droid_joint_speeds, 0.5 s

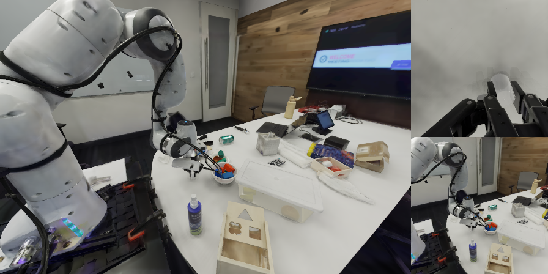R joints 13 50 4 -133 -7 189 -23, 456 171 24, 10 9 -99, -70 71 0, 24. Camera 186 -431 590, 46 77 -44, 86 -51 -1

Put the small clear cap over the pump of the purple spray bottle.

[-0.08, -0.39, 0.06, -0.26, -0.02, -0.13, 0.00, 1.00]
